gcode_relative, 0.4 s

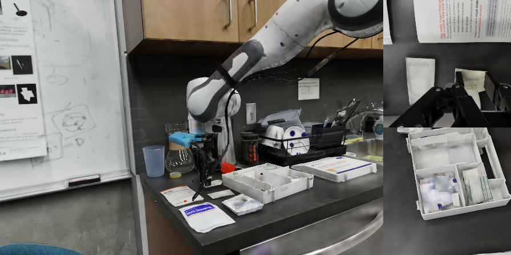R 607 302 31, -1 0 -100, 100 3 -1, 33. Camera -125 646 317, 92 -38 -12, -39 -92 -6

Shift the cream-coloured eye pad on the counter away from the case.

G91 G1 X21.0 Y4.1 Z-3.2 A0.0 B0.0 C0.0 S0.0
